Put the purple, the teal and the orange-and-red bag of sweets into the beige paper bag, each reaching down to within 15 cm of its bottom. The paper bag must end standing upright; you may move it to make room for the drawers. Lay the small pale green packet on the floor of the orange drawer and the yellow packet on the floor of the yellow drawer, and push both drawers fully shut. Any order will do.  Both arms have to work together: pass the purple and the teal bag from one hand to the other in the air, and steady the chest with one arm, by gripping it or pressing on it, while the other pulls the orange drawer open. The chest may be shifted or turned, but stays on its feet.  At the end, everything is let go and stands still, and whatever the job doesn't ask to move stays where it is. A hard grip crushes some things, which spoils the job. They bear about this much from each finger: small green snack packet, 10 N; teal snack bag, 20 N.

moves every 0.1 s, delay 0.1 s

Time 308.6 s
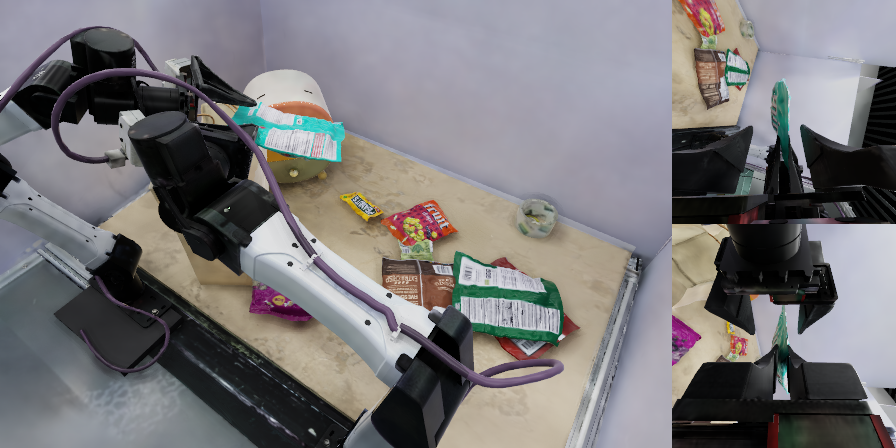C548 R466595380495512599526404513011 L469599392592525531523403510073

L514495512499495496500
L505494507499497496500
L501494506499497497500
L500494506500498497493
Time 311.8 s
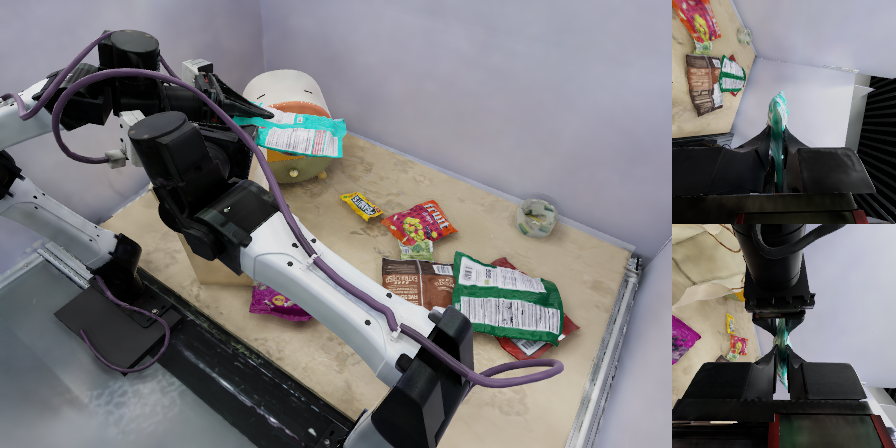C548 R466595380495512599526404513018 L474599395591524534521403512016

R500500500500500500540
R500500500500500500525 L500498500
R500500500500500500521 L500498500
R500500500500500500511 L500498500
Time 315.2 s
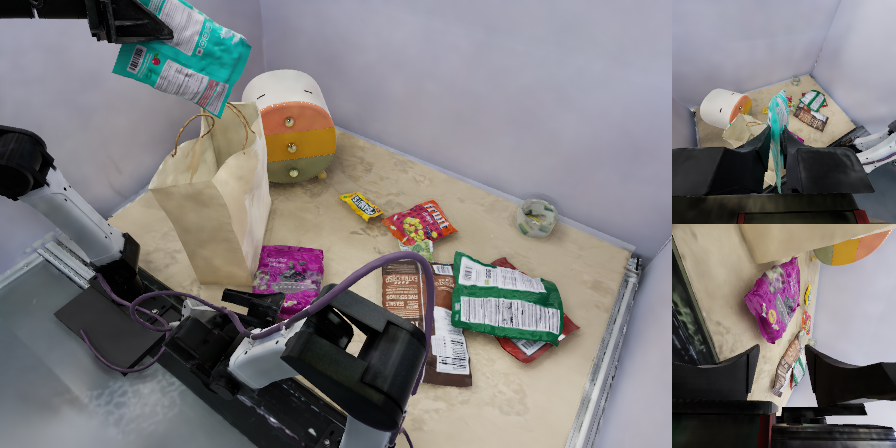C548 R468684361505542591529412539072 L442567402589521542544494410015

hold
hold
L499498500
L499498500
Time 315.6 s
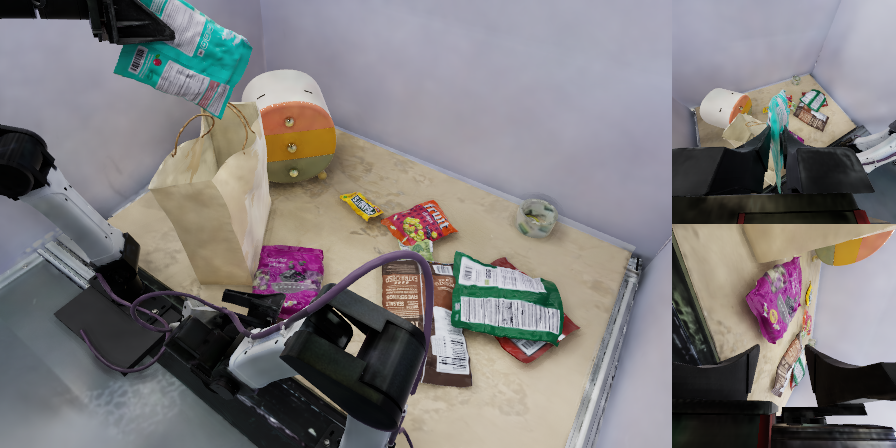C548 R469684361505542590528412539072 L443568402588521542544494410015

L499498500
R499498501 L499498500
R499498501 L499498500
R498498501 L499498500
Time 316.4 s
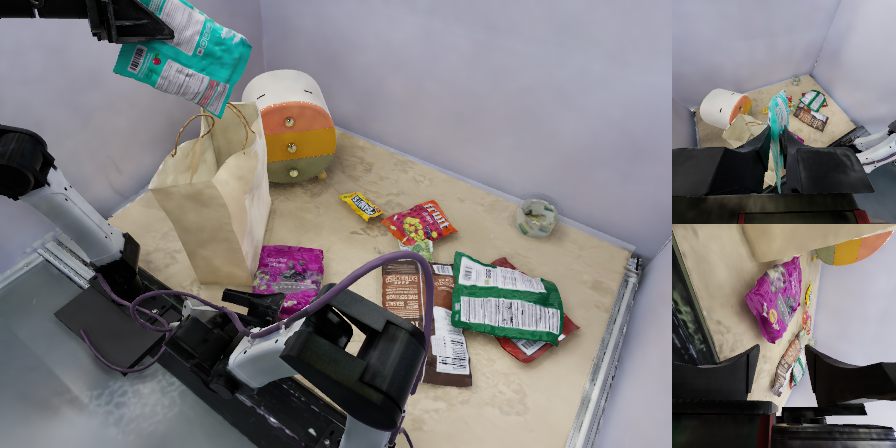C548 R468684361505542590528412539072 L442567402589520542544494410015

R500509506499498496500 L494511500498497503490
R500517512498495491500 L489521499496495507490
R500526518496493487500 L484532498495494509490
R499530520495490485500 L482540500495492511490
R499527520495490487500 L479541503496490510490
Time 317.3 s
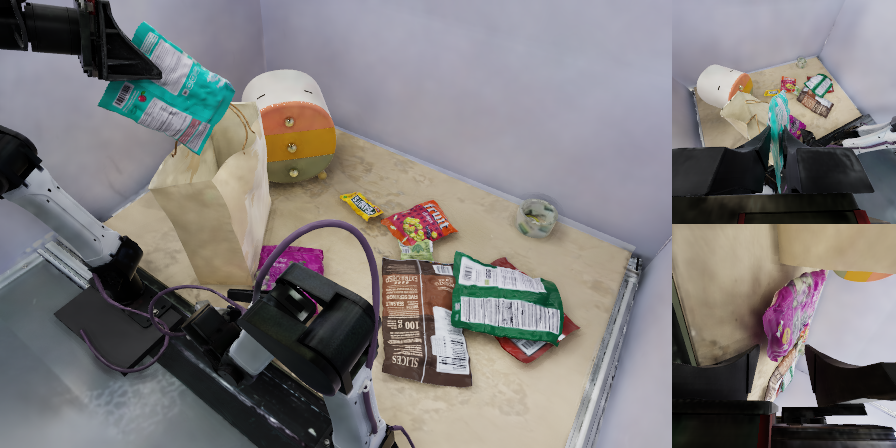C548 R470696372508548587507412548072 L436583399583535544549493413015

R497504521501495499500 L489539511500481513490
R495501516501496500500 L493540512501481513490
R493498511502496501500 L497542514502481514490
R492497505501496502500 L502539515504483515490
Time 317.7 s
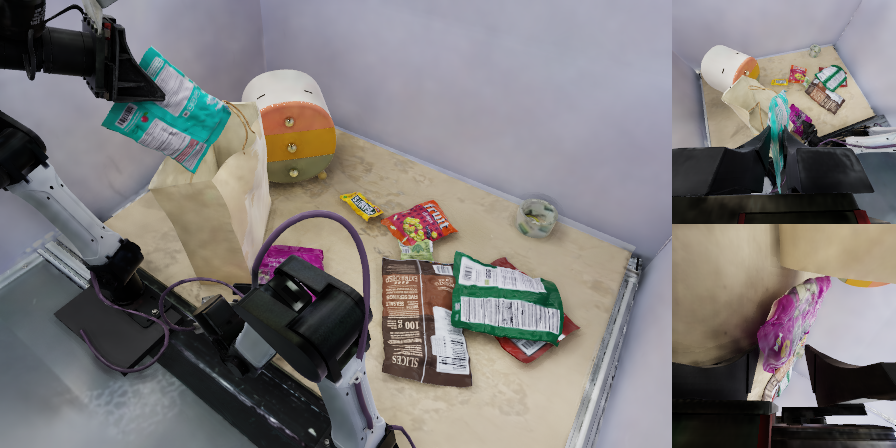C548 R471698377508548587505412548072 L435594400573544553560497420015

R493498503501497502500 L505535514505485515490
R495498502501498501493 L509533517506486517490
R495498502501498501493 L512532517506487519490
R496498502501498501486 L515532518507489522490
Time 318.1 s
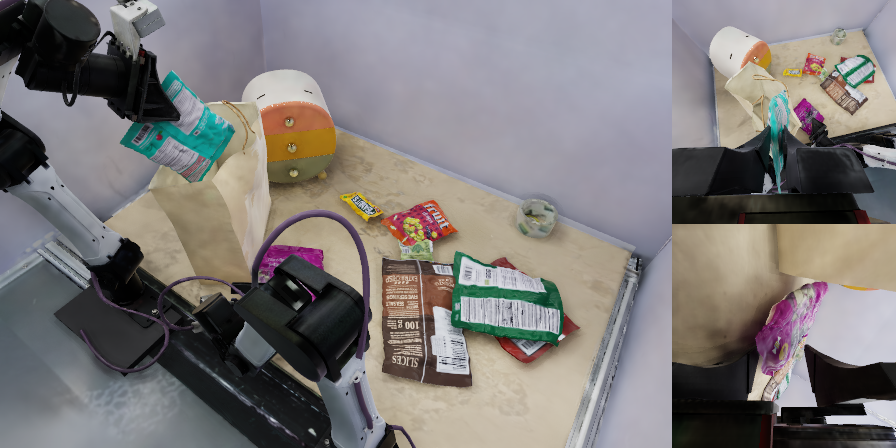C548 R470698377506548587504412548067 L438603403559552561568507427015

R497499501501499501486 L517532516506492523490
R498500501501499501486 L515532516506497524490
R499500500501500500486 L513532516506500524490
R500501499500500500486 L512533516505502524490
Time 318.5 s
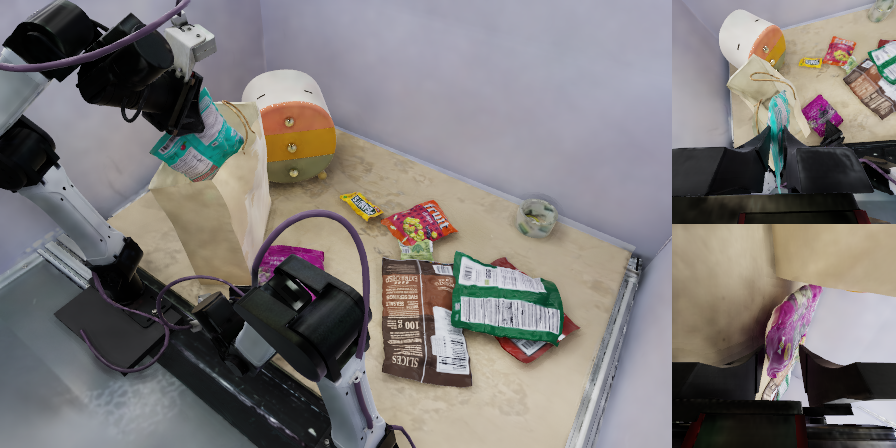C548 R469697378504547588505412547049 L445613407542561567570525433015

R501501499500500499486 L509531517505503522490
R502501499500500499486 L506532518504502520490
R502501499500500499486 L504534519504500518490
R502501499500500500486 L499534518503495511490
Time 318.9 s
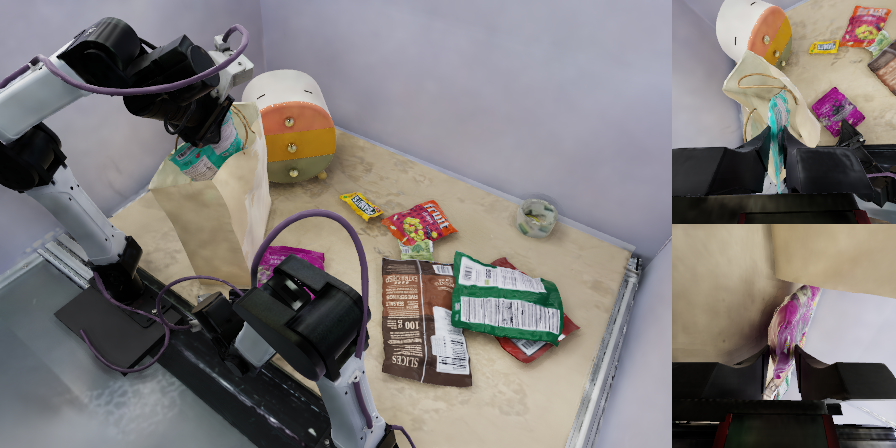C548 R469697378504547588505412547035 L448623412532566568565537434015

R502500499500500500486 L496534517502491506490
R505484495500501500486 L490533513501486499490
R508467491500500500493 L485529510502482493490
R512447487500500500493 L480524507502482490490
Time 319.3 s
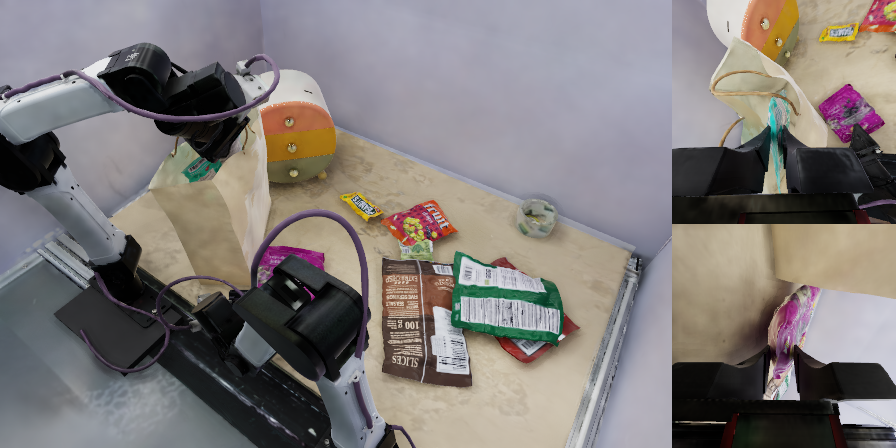C548 R469697377504548587503412548034 L448634415523568569569539439015

R515430485501501501493 L478519506503483490490
R529426489504499501490 L482510507505487493490
R542431493505498499490 L486504508505490497490
R553433498507496498490 L489500509506493499514
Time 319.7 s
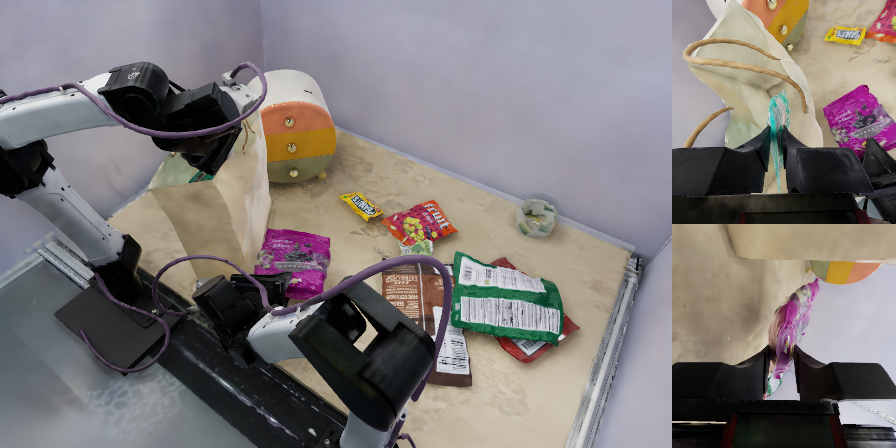C548 R474674375500544590508410543034 L445638415522567570578531446015

R562436500507495496490 L489500508505495501512
R560437500507492495490 L489500508505496503511
R554437501507490495490 L488501507505496503500
R550438501507487496490 L493494506504504508500
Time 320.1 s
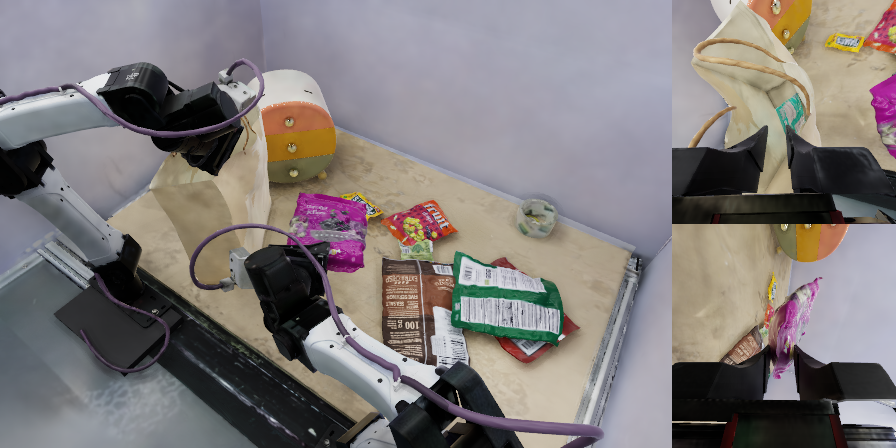C548 R496653376501533594510406533034 L445638416521565573580531449027

R545437503507486496490 L500487505503512513500
R541429505509484498490 L506476501502519515500
R537420506512482499490 L512468498502524516500
R534418505513481500490 L510464489500521510500
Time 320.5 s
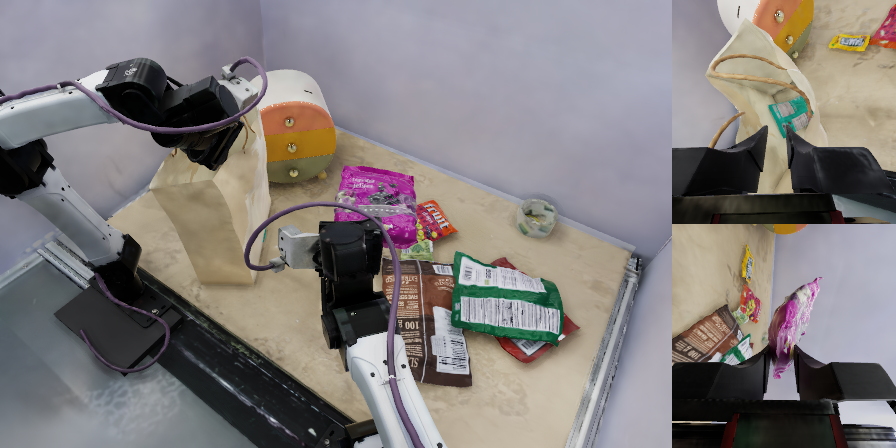C548 R518637377501528596508404528034 L446632418524563574573538444027

R531417504514480500490 L505466482499518505500
R525419505514478500490 L495465474497512495500
R521423506514477500490 L488463470495508487500
R512434505512478499490 L476460470494506479500
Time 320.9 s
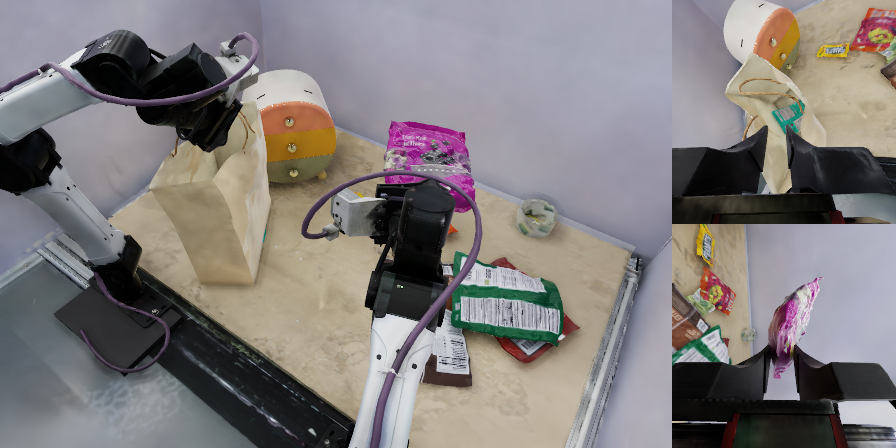C548 R537617378496519598509402519034 L448621413535561571567536436027

R503443503511480499490 L466455472493504472500
R490459501509483498490 L459449475493508469500
R482470500507486498490 L457445478494512469500
R482478498506489497490 L480470493497507483518
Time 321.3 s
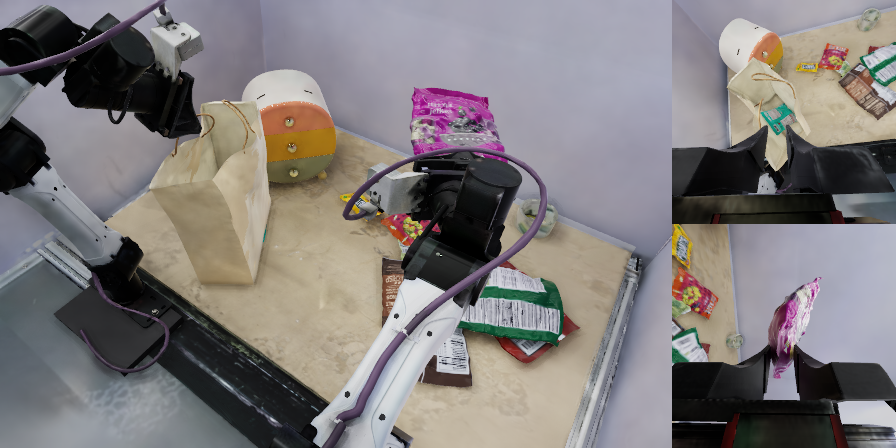C548 R541608380485513598509401515034 L438604404559550563569509428027

R486479498506492497490 L503499505499500498518
R489479497506494497490 L511520513498497510514
R490480498505495496490 L516527508495503514500
R493480498505497496490 L510522502491509512500
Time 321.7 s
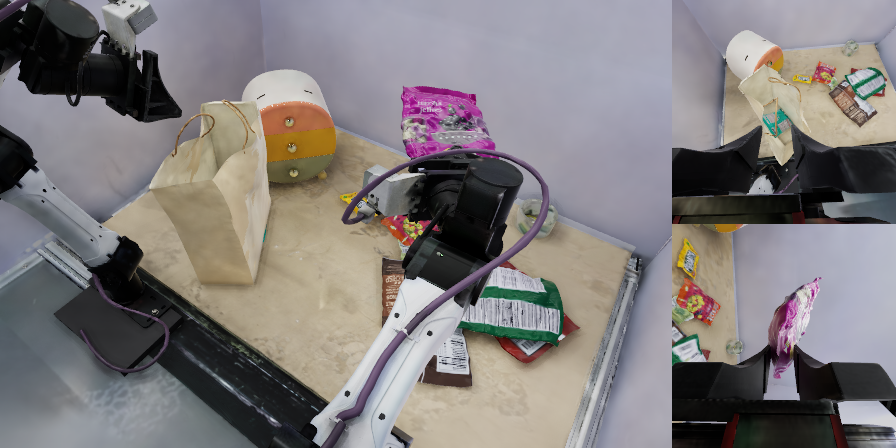C548 R539607380480512597508401514034 L434604409555549567575506434044

R495483498505498497490 L503517499489512509500
R498491498503499498490 L502514495488514507500
R499497499 L502513493489515506500
R500499499 L507510491491515504500
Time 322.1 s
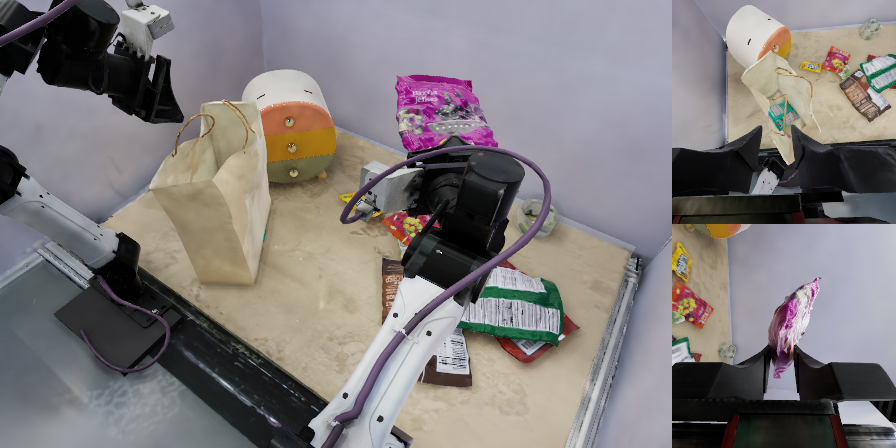C548 R537603379478509597506401511034 L431609413551560562575505434044

L510506489494515502500
L512503488496513501500
L511502490498511500500
R502502500 L510501492498509500500
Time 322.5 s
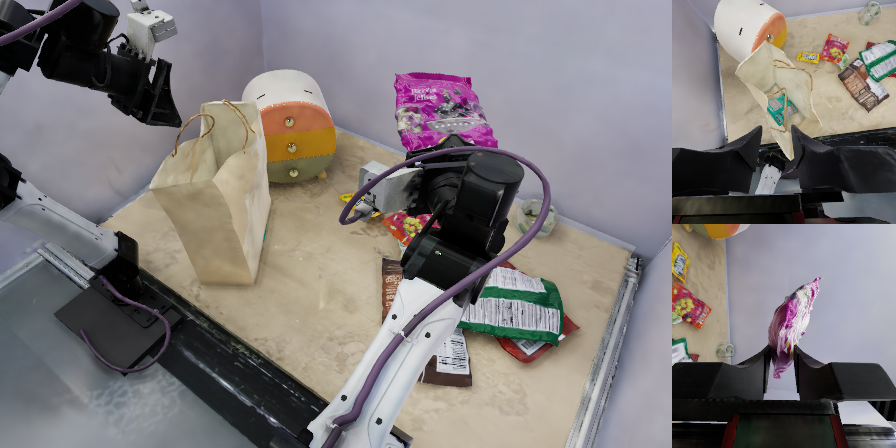C548 R537602379478508597505401510034 L431610412553563557571504430044

R502503500 L510501493499508500500
R502503500 L509500494499507500500
R502503500 L507499496499505499500
R502503500 L505500498499503500500
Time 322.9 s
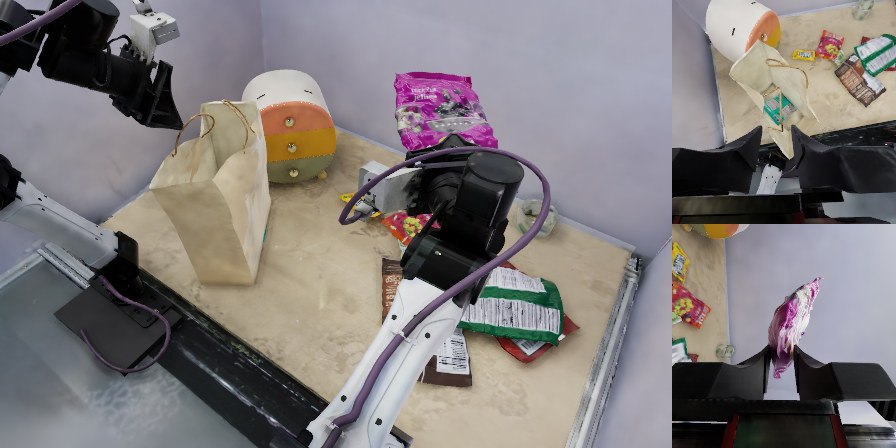C548 R537601379478508597505401510034 L432610410556564553567503426044

R502503500 L504500499
R501503500 L502500500
R501503500
R501503501
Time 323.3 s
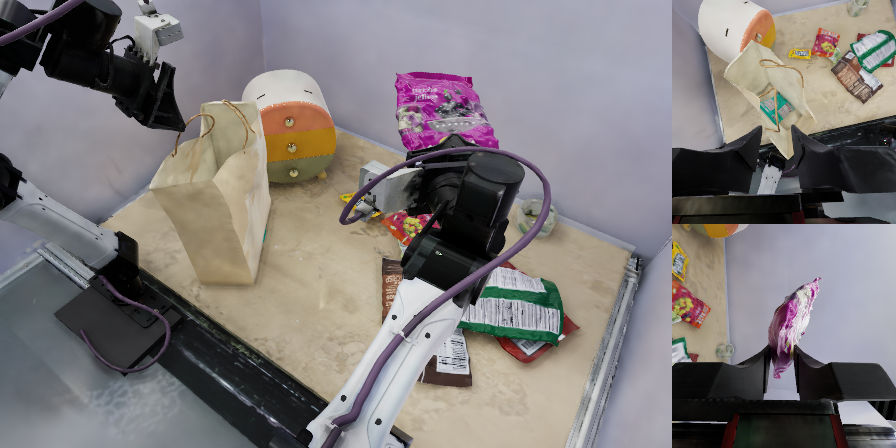C548 R537601379478508597505401510033 L433611410557565551565503424044

R500503501 L498498501
R500503500 L498498500
R500503500 L498498500
R500503501 L498498500
R500503501 L498498501
R500503500 L498498501
R500503500 L504505506
L510512511
L515517514
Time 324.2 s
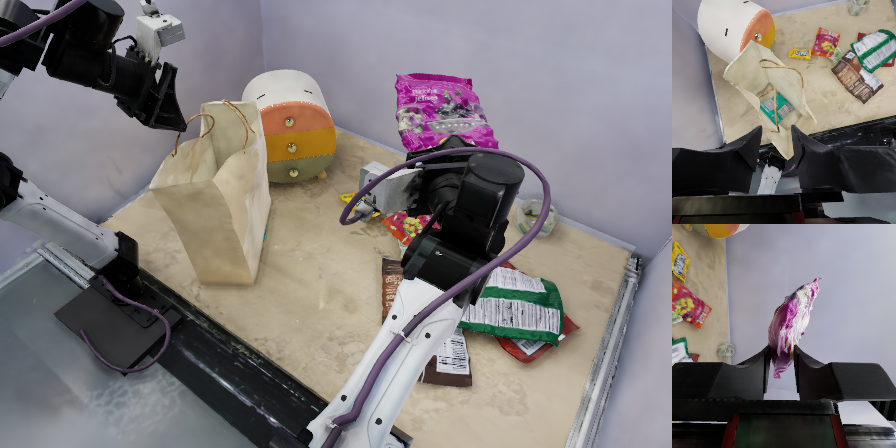C548 R537602379478509597505401510033 L434611410557564552566503425044

L518521516
L521519515500503500500
L521517514501504499500
L517512509501504499500
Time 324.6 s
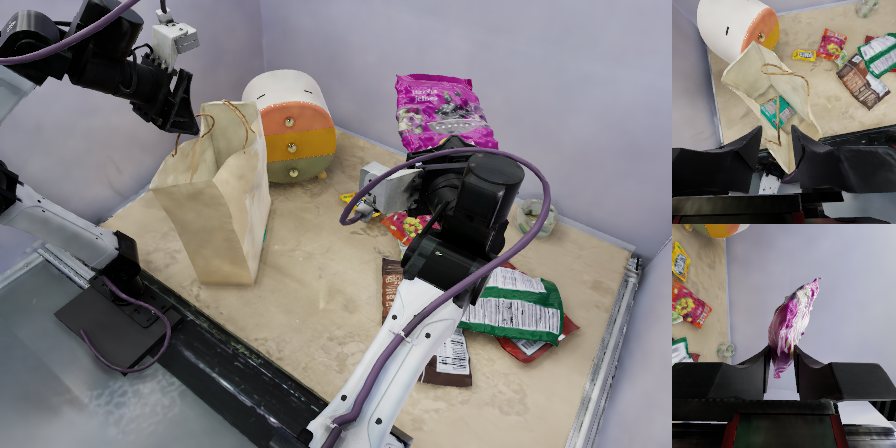C548 R537602379478509597505401510033 L438617415554565553568504427044

L512507505500504499500
L508504502500503499500
L505504501
L504505501500502500460
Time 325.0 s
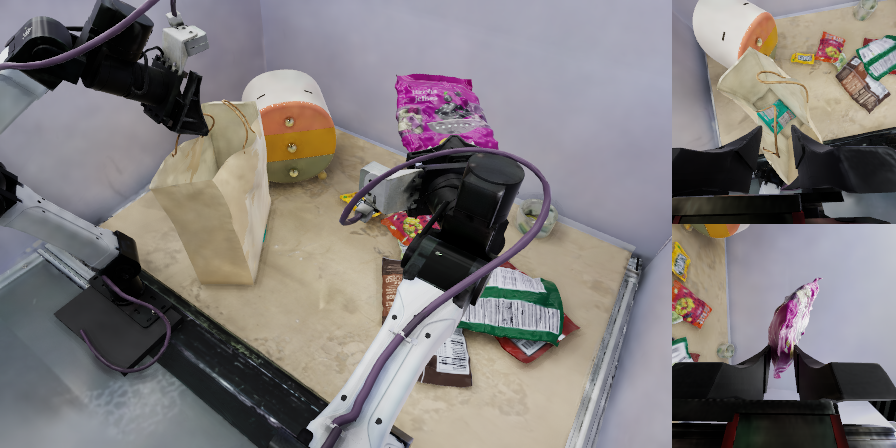C548 R537602379478509597505401510033 L440617417556563553567503426044

L504507501499502501460
L503507501499502501467
L501505500
L500504500
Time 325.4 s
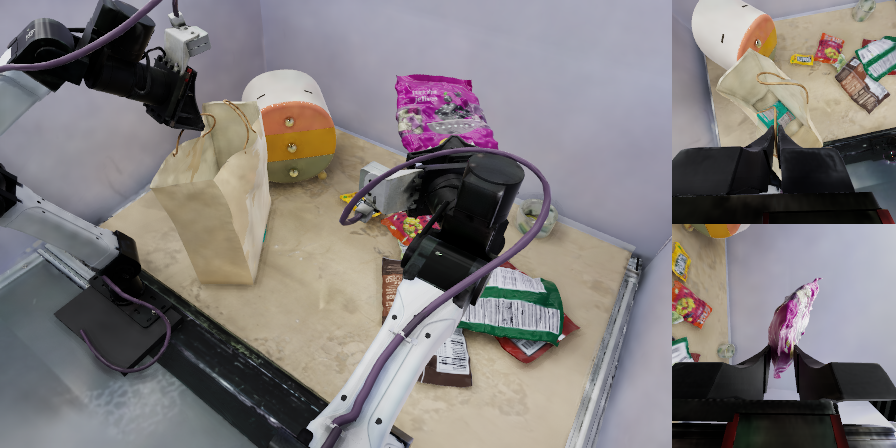C548 R537602379478509597505401510033 L440618417557563553566503425004

L501503499
L501503499
L501503499
L500503499
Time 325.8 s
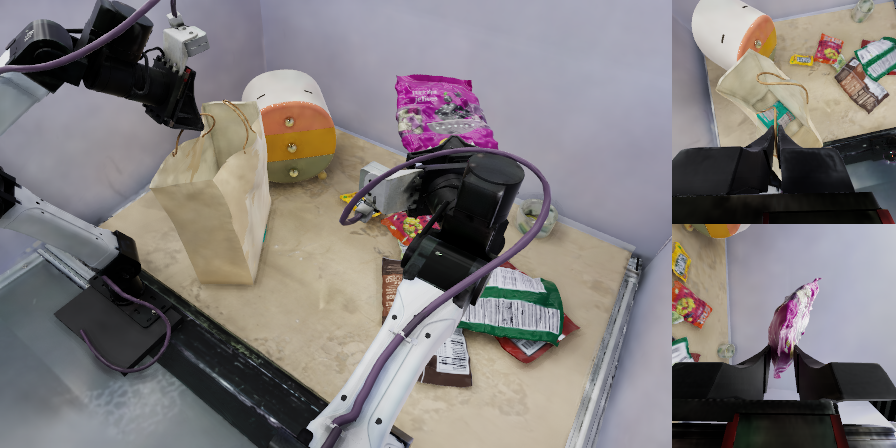C548 R537602379478509597505401510033 L440618417557563553566503425004

L500503499
L500503499
L500503499
L499503499
L499503499
L499503499
L499503499
L499503499
L499502499
L499502499
L499497499
L499491499
L499486499
L498481499
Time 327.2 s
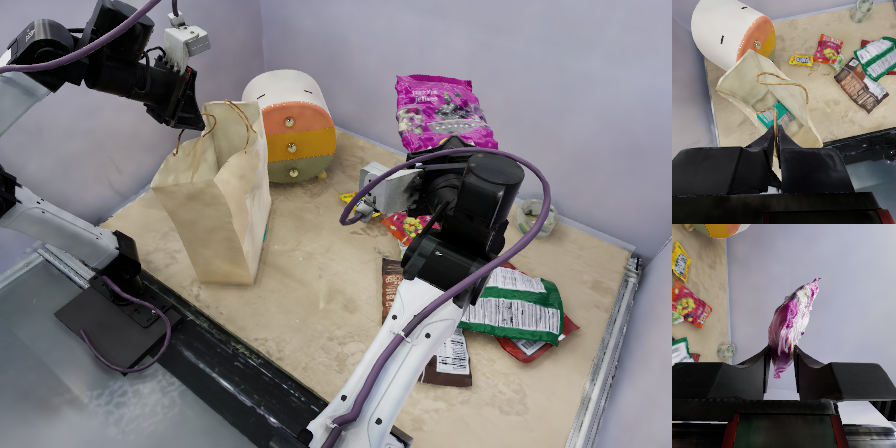C548 R537602379478509597505401510033 L441618417557564552565503424004

L498475496500501500497
L497469494
L506470484502506496497
L515474475503510494497
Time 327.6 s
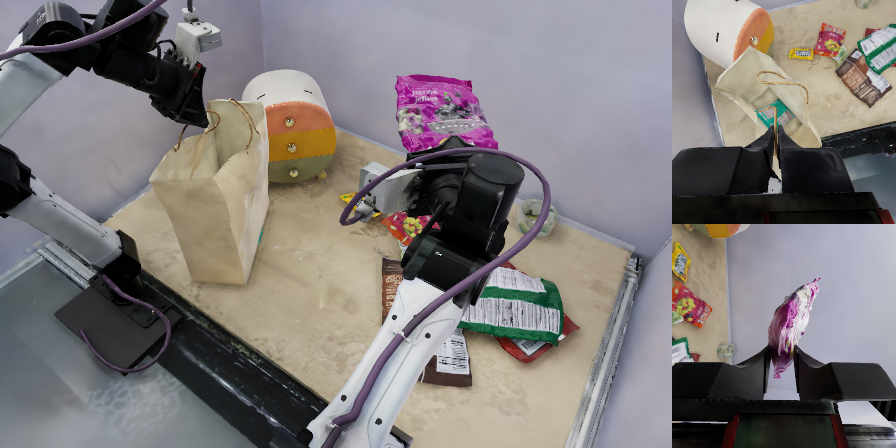C548 R537602379478509597505401510033 L444616416554570547562505422004

L522478468503513492497
L526477468503513491497
L529477470502512490497
L532476471501511489497
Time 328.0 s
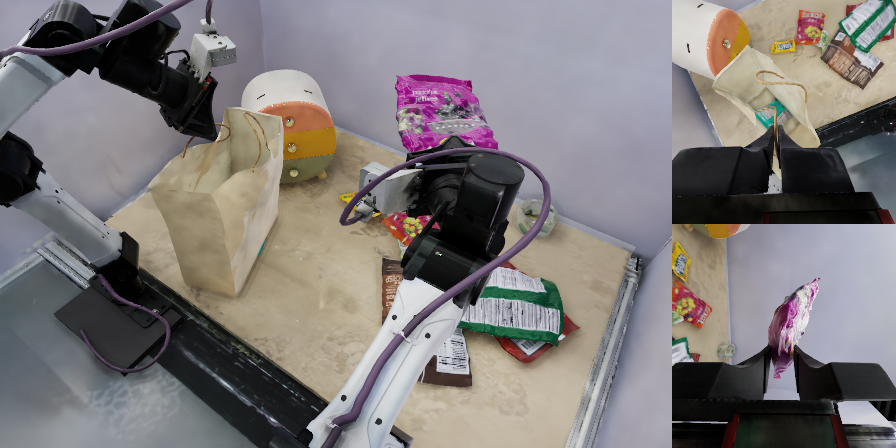C548 R537602379478509597505401510033 L451617405560571537546508411004

L531477471500510489497
L531479471499510489497
L522480481498506490497
L512481490498502490497
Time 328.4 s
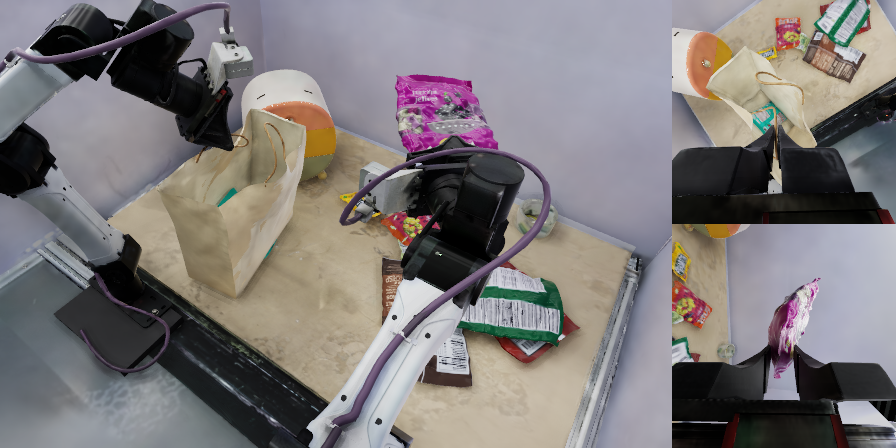C548 R537602379478509597505401510033 L460616396566569529533508406004

L505486496498499491497
L502491497498498491497
L502496497498498491497
L501500497498498492497
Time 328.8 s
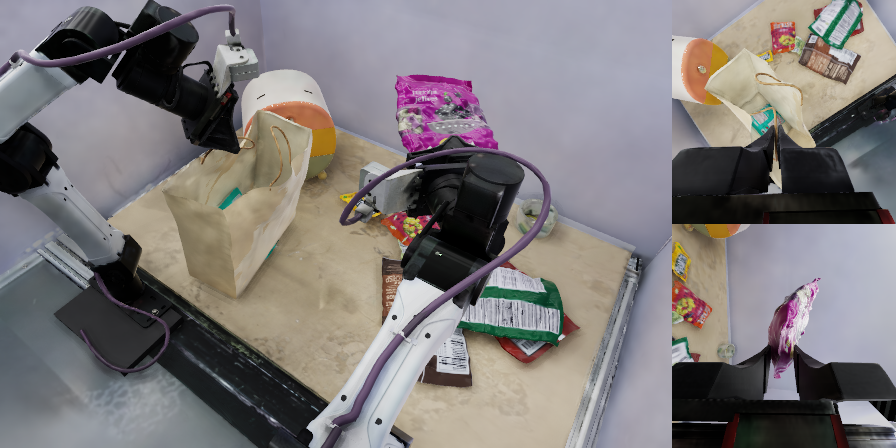C548 R537602379478509597505401510033 L461616396568567529533507406004

R495499501500499500490 L500505497497498494497
R490498501500497500490 L499510497497498497497
R483496502500495500490 L498510497497498499497
R478495502500493500490 L496509497497498501497
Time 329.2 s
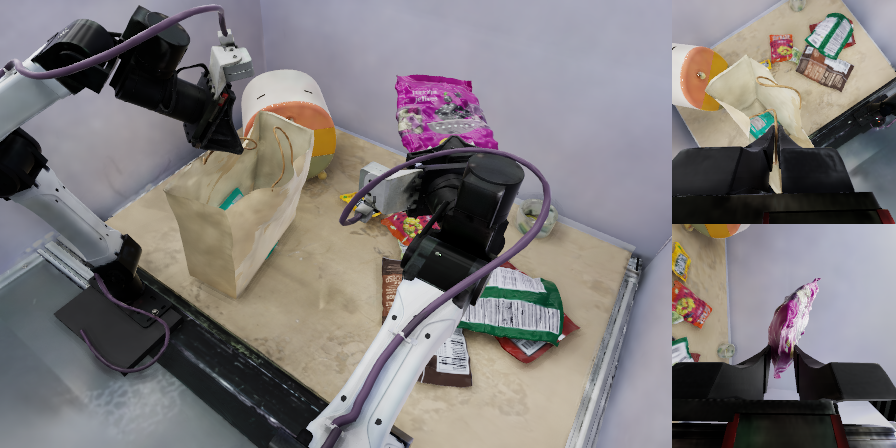C548 R537602379478509597505401510033 L463616396573561529533505406004

R470493503500490500490 L494508497497498503497
R468490503500489500490 L492508497497498504497
R464487503501488500490 L492508497497498504540
R461482502502487499490 L491508497497498504540
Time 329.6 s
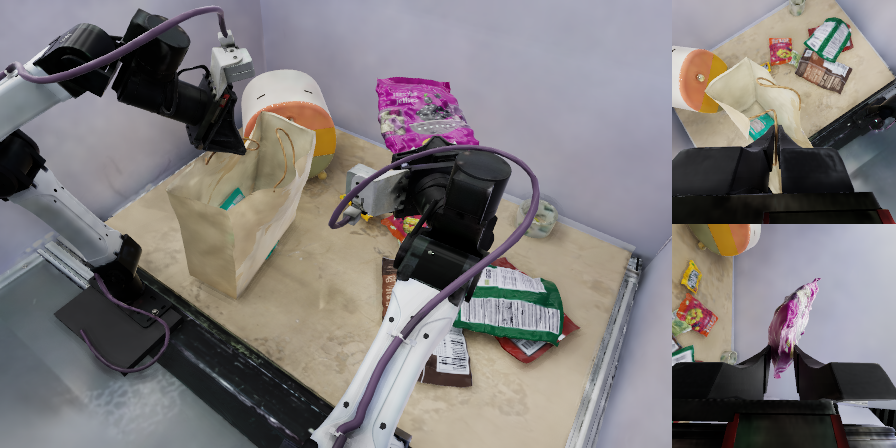C548 R529603380469511595506401513033 L463616396573561529534505406008

R458480502503486499490 L493506497497499503536
R458480502502486499490 L499494498499499497500
R459481502502487499490 L503487500500499494500
R461483502502487499490 L504486500500499493500
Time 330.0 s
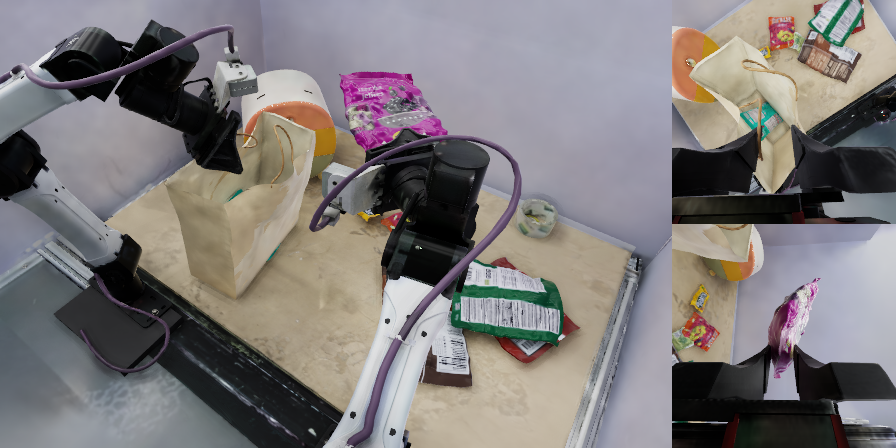C548 R517600381457509590503401512033 L460622395567568528534505406044

R466486504501489500490 L494478497500499494500
R470489505500490500490 L485470494501500494500
R474489505500491500490 L478458491501500494500
R476489504501492500490 L473455493502499496500
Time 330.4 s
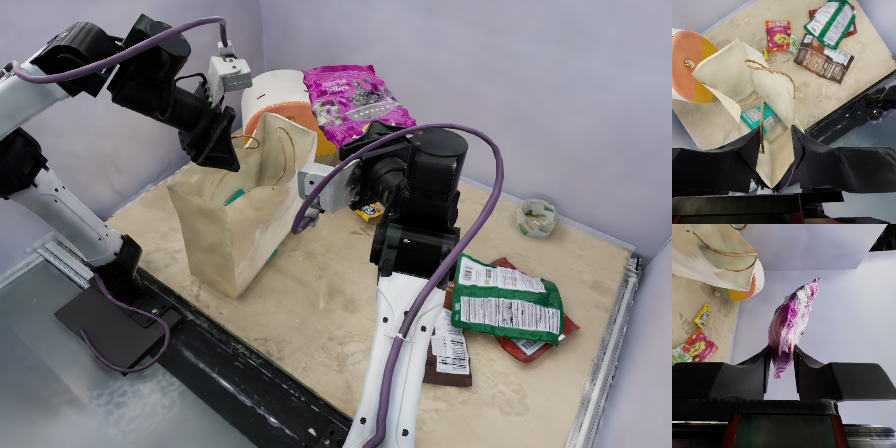C548 R507598381446509584502401512033 L458615391571565525532502405044

R480489503501494500490 L473456497502497499500
R483489503501495500490 L476463499502496503500
R489489503501497500490 L490478509494496501528
R493490502 L504493516487496500528
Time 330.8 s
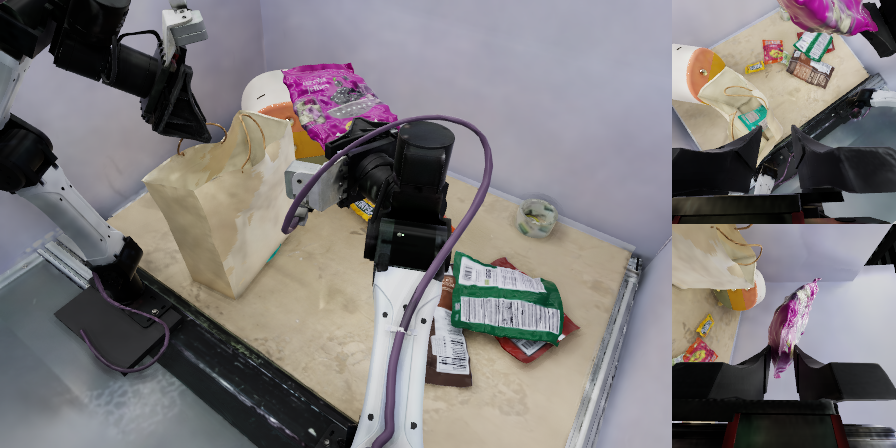C548 R502597381442509581501401512033 L452598388577559523531497405051

R496492502 L518501525475497496521
R496492501 L529494523466501489500
R496492501 L542484519457506482500
R496492501 L553474516452510477500
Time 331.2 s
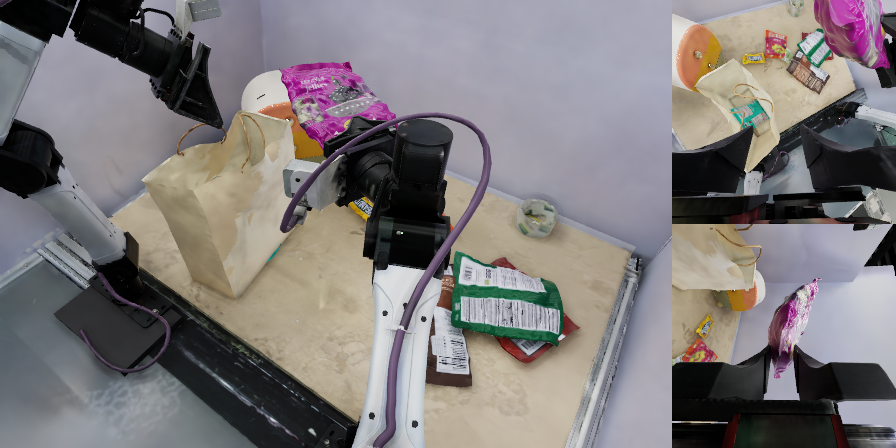C548 R502597382442510581501401513033 L456601401575564517544471415072

R496492501 L557465515448512474500
R498495501 L556460516446512473500
R499498501 L550457516446511475500
L545454516447510476500
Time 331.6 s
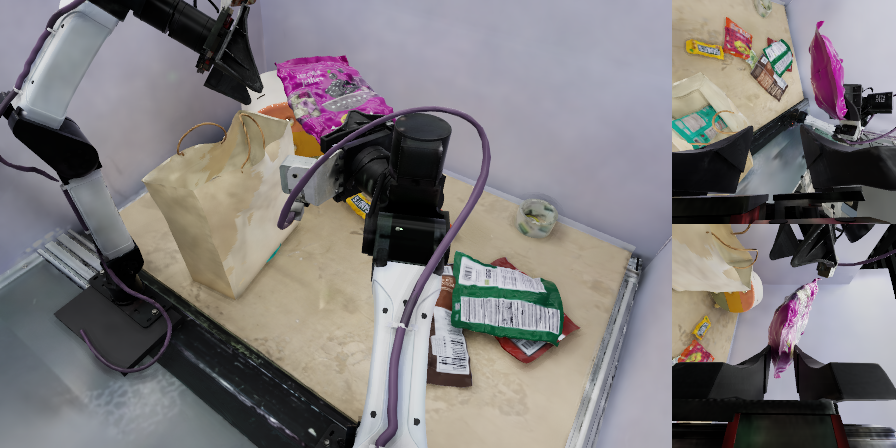C548 R501594382441509581501401511033 L472596412586549485533424444072

L535456513456508480500
L525459511464507483500
L513470506478506487500
L506480505488504491500
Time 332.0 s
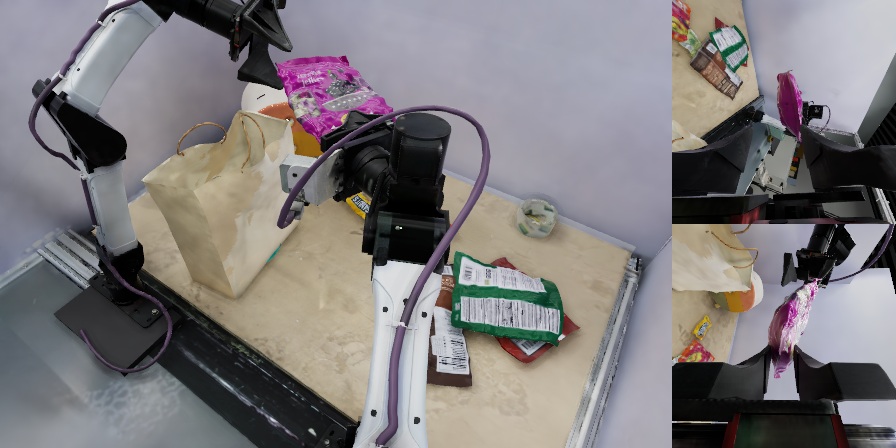C548 R501595382441509581501401511033 L482586416591525467519404478072

L503489505495503494500
L500492505499502495500
L499495505501501496500
L498497505501501497500
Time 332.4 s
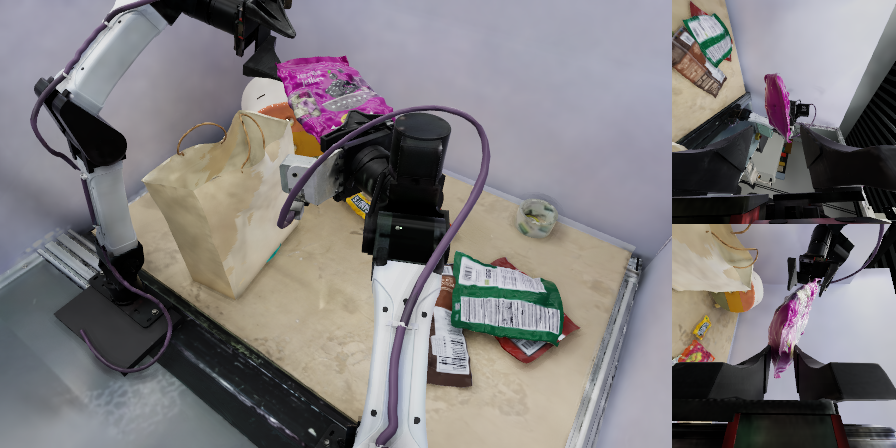C548 R501595382441509581501401511033 L483584416591520465515403484072

L498499505
L499500503
hold
hold
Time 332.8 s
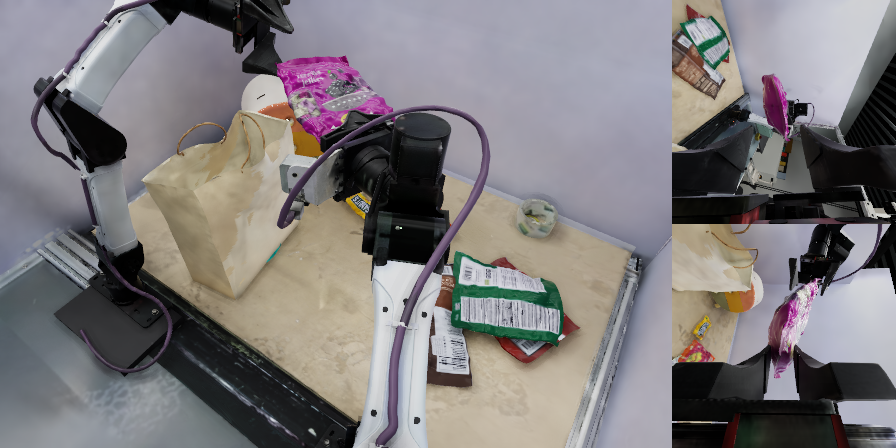C548 R501595382441509581501401511033 L482583417592518464513402483072

L501502501
L501502501
L501502501
L501502501
L501502501
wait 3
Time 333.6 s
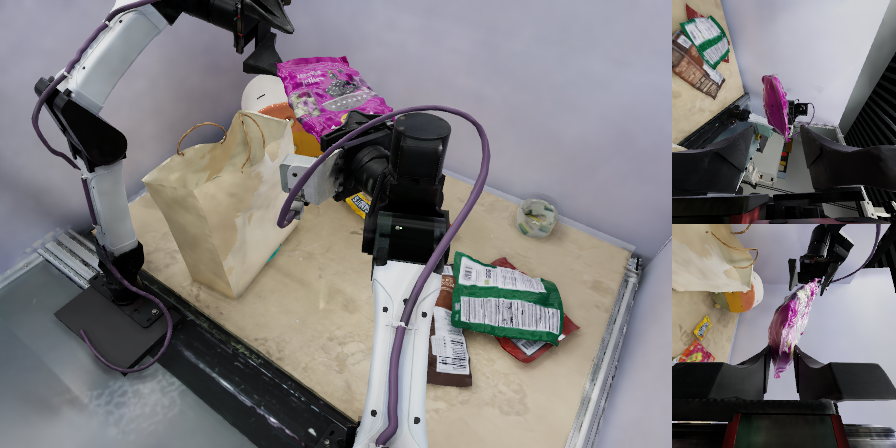C548 R501595382441509581501401512033 L483583417592519464513402483072

hold
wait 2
L510503495499500500500
L520506490497501501500
L530508486495502501500
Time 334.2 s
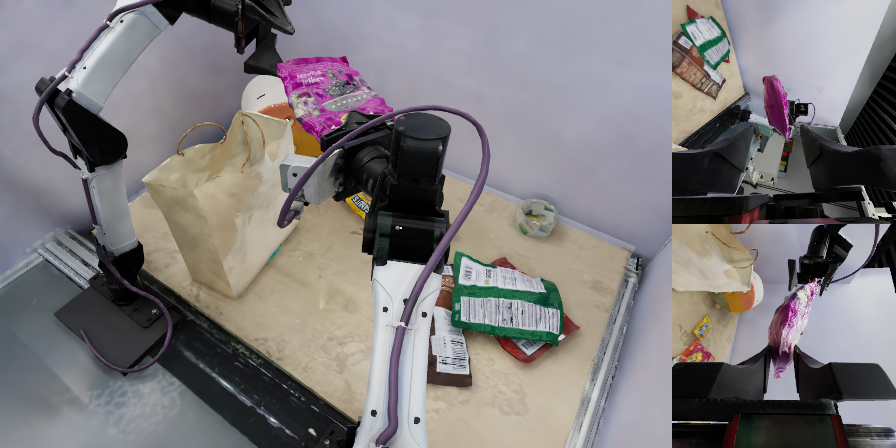C548 R501595382441509581501401512033 L484585418591519464514402484072

L535505483496501500500
L535502486497500498500
L534502492498498499500
L532502494499497499500
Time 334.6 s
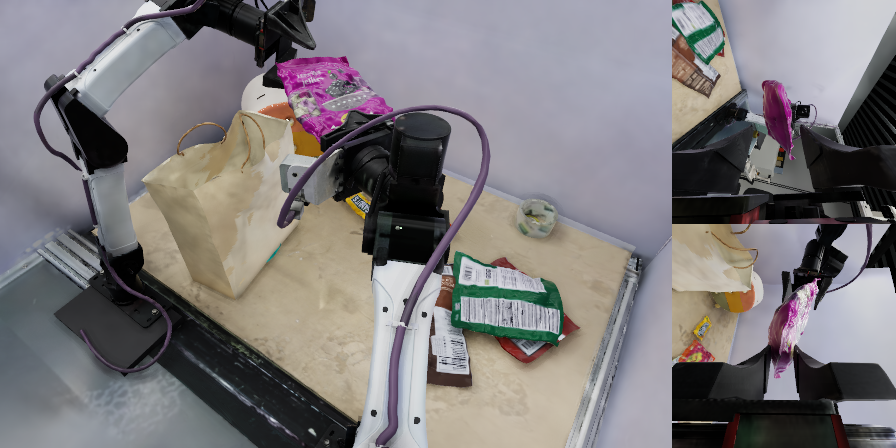C548 R501595382441509581501401512033 L493587411589518459514402487072

L532502495499497499500
L523499496500497498500
L514495498500497498500
L508494501500497498500
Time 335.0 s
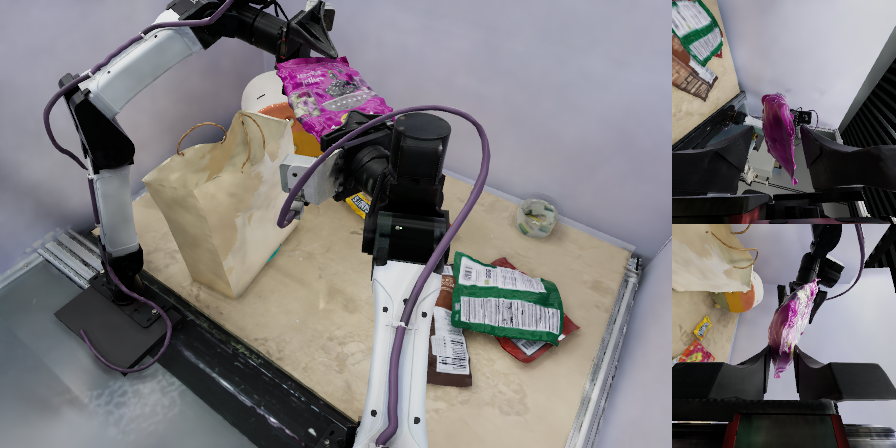C548 R501595382441509581501401512033 L500589409589519459515402488072

L505495501500497498500
L505495500500497498460
L504495500500498498460
L503496499500498499460
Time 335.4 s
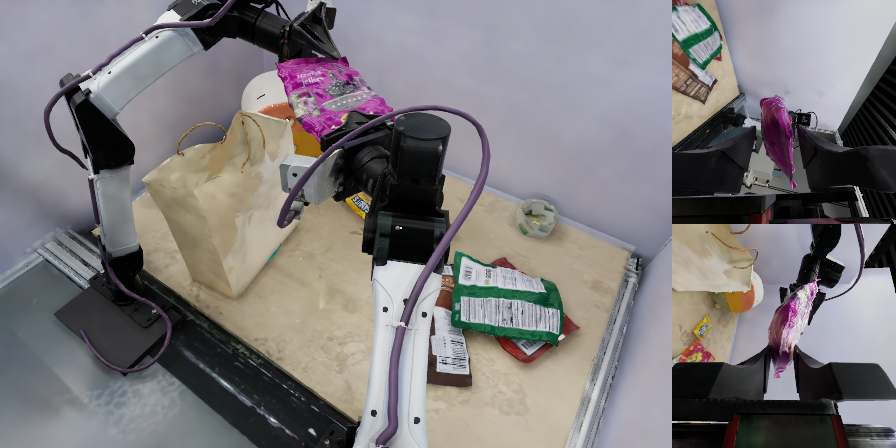C548 R501595382442509581501401512033 L501589410590518461515402488037

L501496498500499499464
L500497498500499499467
L499497498500500499470
L499497498501500499470
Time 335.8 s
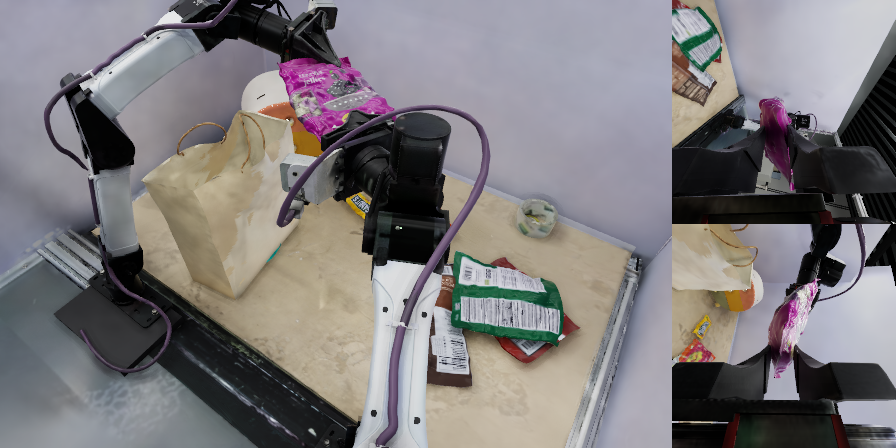C548 R502595382443509581501401512033 L502589411591518462514402489032

L497496497501500499470
L497496498
L497496497
L498496498
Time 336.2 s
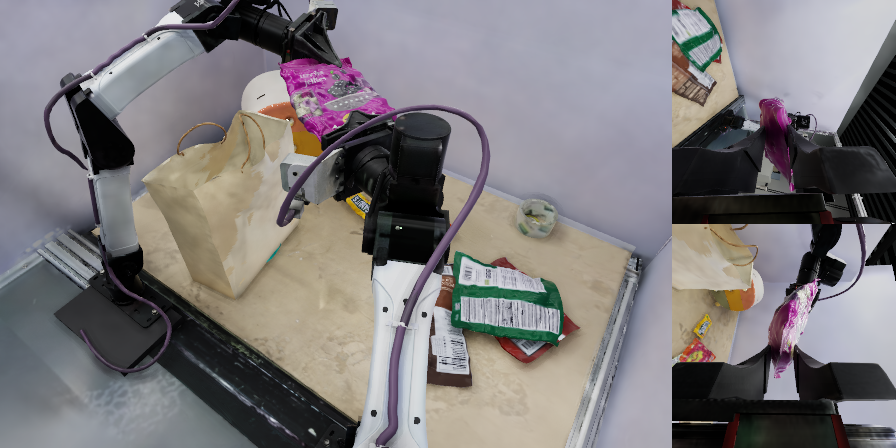C548 R502595382443509581501401512033 L502589411591518462514402489032

L498497498
L498497498
L498497498
L498498498
L498498498
L498498498
L498498498
L499499498
L499499498
L499499498
L499499498
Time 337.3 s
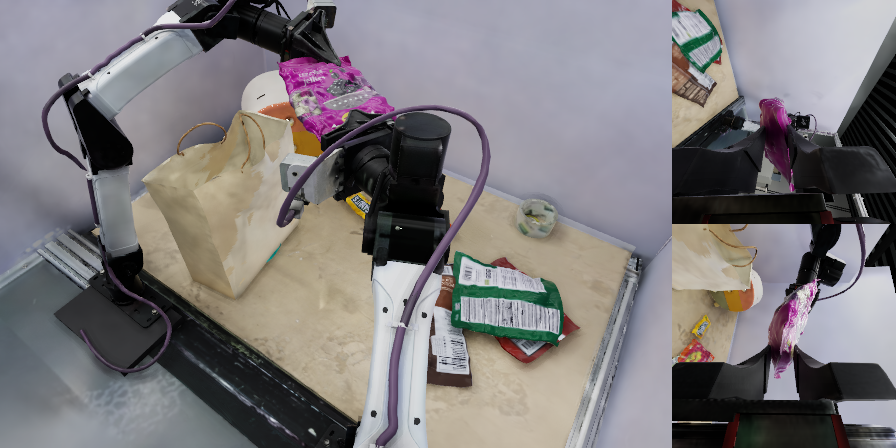C548 R501594382442509581501401511033 L501589411591518463514402488031

L499499498
hold
R500502501
hold
R500502501500499500540
R500502501500500500540
R501502501499500500533
R505506502498503500500
